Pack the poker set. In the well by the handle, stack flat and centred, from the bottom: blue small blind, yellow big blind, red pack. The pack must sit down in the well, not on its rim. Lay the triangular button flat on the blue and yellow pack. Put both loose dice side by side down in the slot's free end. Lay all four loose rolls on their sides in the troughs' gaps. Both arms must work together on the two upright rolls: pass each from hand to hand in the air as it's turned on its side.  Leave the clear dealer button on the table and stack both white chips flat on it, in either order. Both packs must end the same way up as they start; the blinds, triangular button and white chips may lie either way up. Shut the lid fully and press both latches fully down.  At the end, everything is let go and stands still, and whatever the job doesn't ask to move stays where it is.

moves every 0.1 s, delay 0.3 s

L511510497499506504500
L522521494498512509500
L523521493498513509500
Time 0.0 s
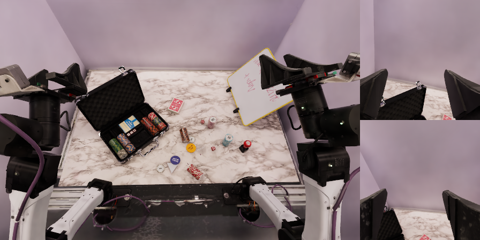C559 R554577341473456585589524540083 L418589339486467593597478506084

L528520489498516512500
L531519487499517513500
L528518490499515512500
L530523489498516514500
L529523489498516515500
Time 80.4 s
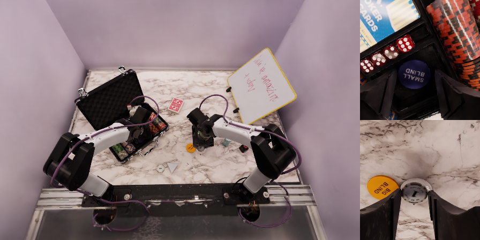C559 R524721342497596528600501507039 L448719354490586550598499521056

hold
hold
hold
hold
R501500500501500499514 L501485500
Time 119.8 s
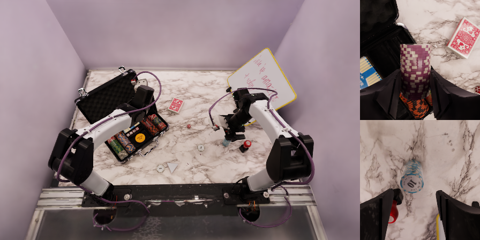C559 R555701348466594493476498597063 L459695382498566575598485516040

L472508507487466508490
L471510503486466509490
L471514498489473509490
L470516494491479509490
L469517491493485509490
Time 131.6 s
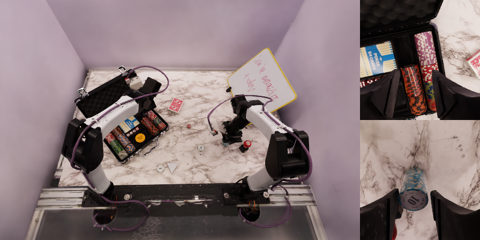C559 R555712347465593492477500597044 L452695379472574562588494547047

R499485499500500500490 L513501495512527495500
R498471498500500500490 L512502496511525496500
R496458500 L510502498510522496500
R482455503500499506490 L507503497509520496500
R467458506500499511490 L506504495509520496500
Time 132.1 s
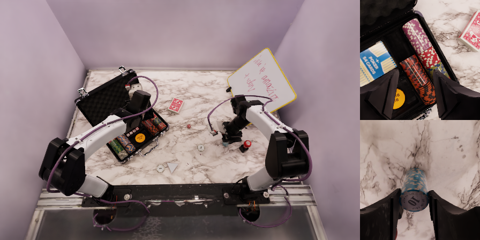C559 R555712347465593491477500597040 L454694373496565576598487516050

R459466502498499515490 L506503494508519496500
R451473500496498517490 L507503494508519496505
R448477502495499518490 L507502494508519496505
R445478504495500519490 L507503493508519496500
R455479505497500516490 L506504495506516497500
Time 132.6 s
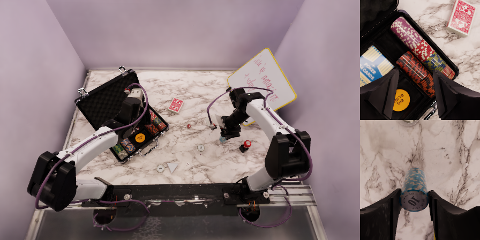C559 R548702348458590489475500597040 L455694369515558580598484493051

R454477507498501517490 L507503495507516497500
R452476510499501518490 L507504494507517497500
R444475512499500521490 L506505490507518497500
R453476511500500518490 L505504493506515497500
R451475511499500519490 L506502493506516496500
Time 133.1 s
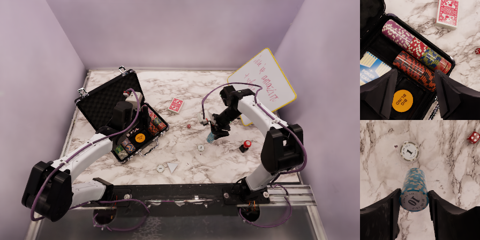C559 R534700347445582481473504596040 L456693366530551581595483475055

R449473511499500520490 L507503492507517496500
R442471512499500522490 L506505489507518496500
R450473510500500520490 L506505490506515497500
R449471510499500520490 L507502490506516497500
R447469511499500522490 L507502490507517497500
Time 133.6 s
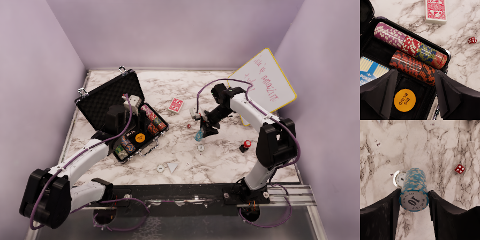C559 R520698349434571477472505596040 L456693363543545578590484460055

R440468512499499524490 L505504487507519497500
R448469510500499522490 L505505489505516497500
R447467510500499523490 L506504488506517497505
R446464511500499524490 L507503487507518496505
R439463511499498526490 L506505484507520496500
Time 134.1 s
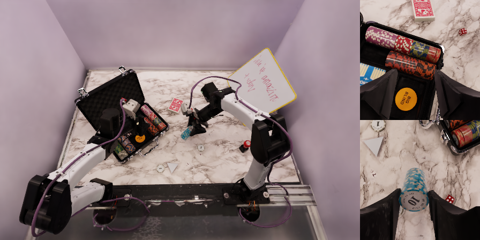C559 R507697350425560474471505596040 L456692360554540574583486447055

R449466508500497522490 L505505487505517497500
R451475505501497520490 L506503485507519497500
R454482503502497517490 L507503483507520496500
R455487501502497516490 L505504482507520496500
R465488498501497513490 L506505479508523496500
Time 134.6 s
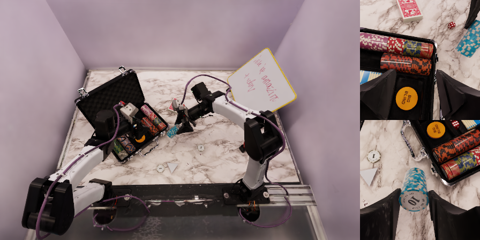C559 R490695352415545472471505596040 L457692356567533566573488432059

R476484500501498511490 L507505477509526496500
R484478503503498510490 L508506475510529496500
R487475503504497510490 L508508475509531496500
R488476501504497509490 L512510478507526496505
R489477500503497509490 L514508483504520496505
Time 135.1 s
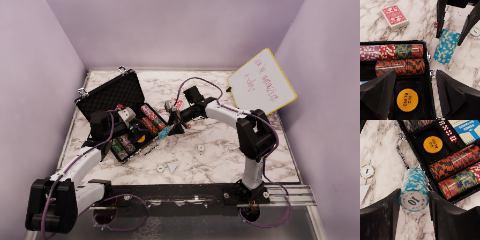C559 R481698351412539472471505596040 L457690352580525555558495418059

R490478501503497508490 L515505487502514496500
R492481500503497507490 L514505490502511496500
R494484500503498505490 L514506491501509497500
R496487501503499503490 L514508491499508497500
R497489502503500502490 L512510491498507497500
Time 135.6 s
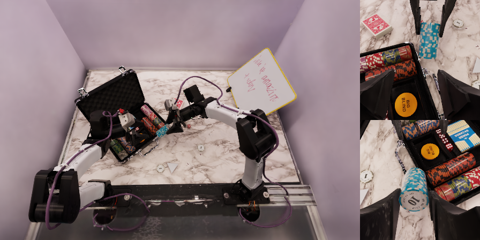C559 R479696352411535471470503595040 L460691349590521540540502408063

R499491503503500501490 L509511491496506498500
R500493502 L505512492495505498500
R501495501 L503513491494504498500
R502498500 L503512492494504498500
R502501500 L503512492494504498500
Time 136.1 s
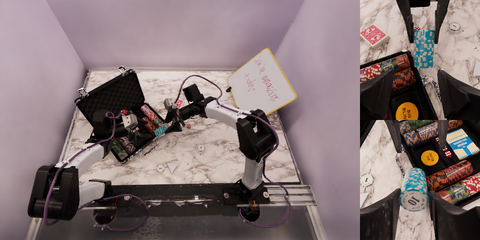C559 R477693352410532470469501595040 L463690349592518536535507407063

R502504499 L503512492494504498500
R502504500 L502511492495503498500
R501504500 L502507492496502498500
R501503500 L501503495498502498500
R501503501 L501499498
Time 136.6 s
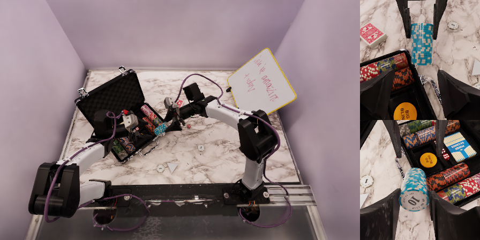C559 R477692352410532471469499595040 L464692348592519534534504406063

R501503501
R500503501
R500502501
R500502501
R500502501
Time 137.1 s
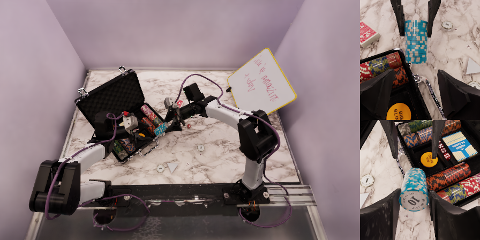C559 R478692352410532470468499595040 L465693346594517531531501405063

R500502501
R500502501
R500502501
R500502501 L509502504500499501500
R500502501 L519505508
R500502501 L525506511500498502500
R500502501 L524506514500497502500
L518500517502495502500
L515496518504495501500
L513493518504496500500
L512493516504497500500
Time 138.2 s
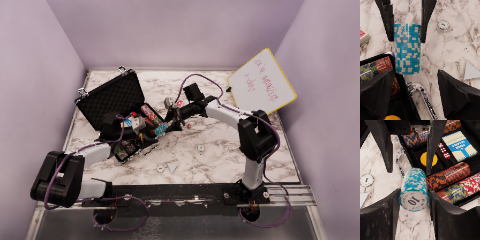C559 R478692352410532471469499595040 L472697346594520528529498404063

L511493515504497500500
L511493514504497500500
L508493513504497499500
L508493513504497499500
L507492513504497499500
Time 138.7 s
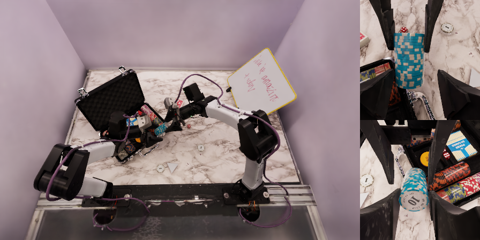C559 R478692352410532471469499595040 L476698348593521529530498405063

L507492511504498499482
L505491511504498499482
L503491510504498499487
L504491508503499499500
L504491507503500499500
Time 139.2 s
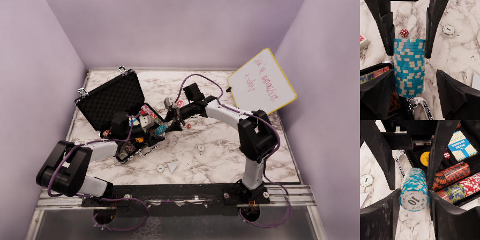C559 R478692352410532471469500595040 L478699349593521530531499405054

L504491507504500499500
L503493506503500499500
L501496504502499500482
L500499502501499500482
L500500502500499501487
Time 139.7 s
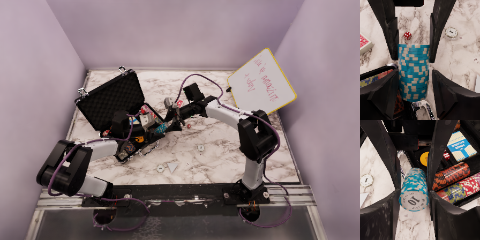C559 R478692352410532471469499595040 L479697351593520531532501405047

L500500501500500500490
L500500501500500500490
L500500501500500500490
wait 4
R500501500500500500525
R500500500500500500525
R500501499499500499522
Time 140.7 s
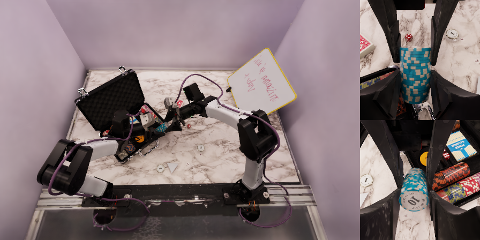C559 R478692352410532471469499595040 L479697352593520532532501405040

R501501498 L501496500
R515497502 L501494500
R529493505 L501494500
R537490506 L501494500
R531496493501500493500 L490485498502499499490
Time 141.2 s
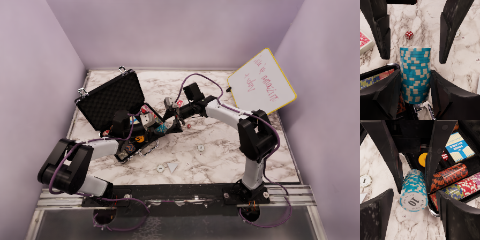C559 R477691353410532471469498595063 L479698352592521532533500406040

R518502474503498488500 L478475497501498499490
R508504468503497487500 L477474496
R500509459504497484500 L479481500498493500490
R498518459504499481500 L487495502494490501490
R498524460504500480500 L490506502490488501490
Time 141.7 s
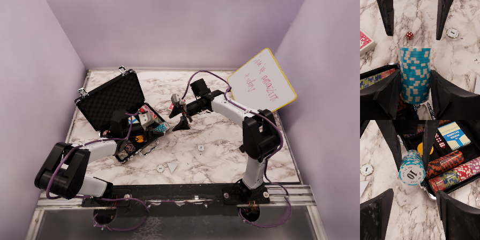C559 R485690354411536472469498595063 L476694351592520534535500406040

R496525458504501478500 L488508507489484501490
R497524461505503477500 L487507510489481500490
R499522466505504478500 L487507510490481500490
R499523465506504478500 L487508510490480500490
R500523465506504478500 L487509509489480500490
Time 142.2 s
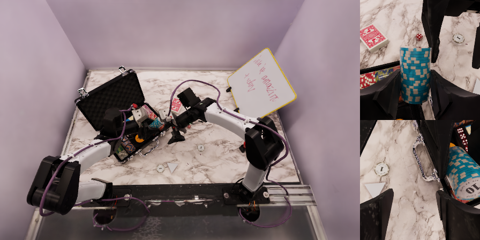C559 R480693339421553469462497592063 L472690354588521543545497411040

R502522468506505479500 L487509508490481500490
R501523466506504478496 L486509509489480500490
R501523467507505477500 L485508511490479500490
R501522473507505478500 L486507510491481500490
R501531481506505482500 L486504513491479500490
